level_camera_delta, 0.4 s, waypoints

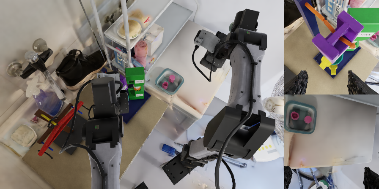R 256 594 423, -12 86 49, 49 -38 79, 83. L -97 588 246, -6 74 67, 100 1 8, 48. Camera 987, 0 92 39, 100 0 0

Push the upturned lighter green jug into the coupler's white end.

R500500500500500500501 L464545464492488499501
